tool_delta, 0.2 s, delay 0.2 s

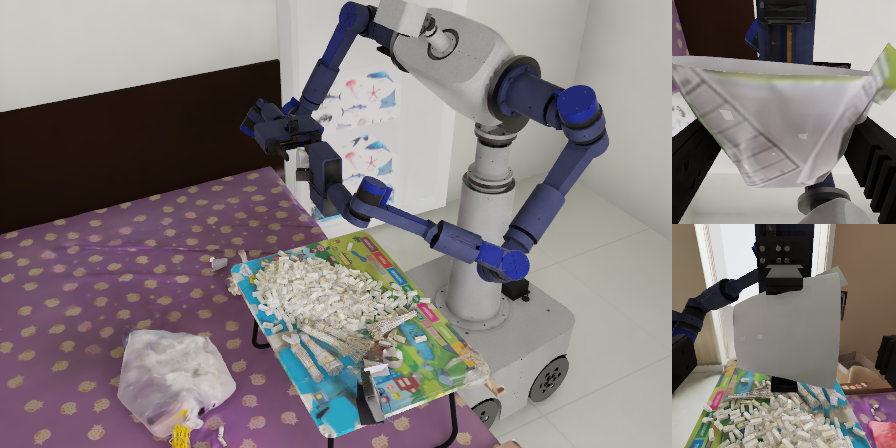R -80 839 1534, 40 0 -92, -92 0 -40, 82. L -66 840 1504, -39 1 92, 0 -100 1, 49. Camera 1452, 0 56 83, 100 0 0

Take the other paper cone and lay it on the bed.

R499500521500500500500 L500500500500500500458
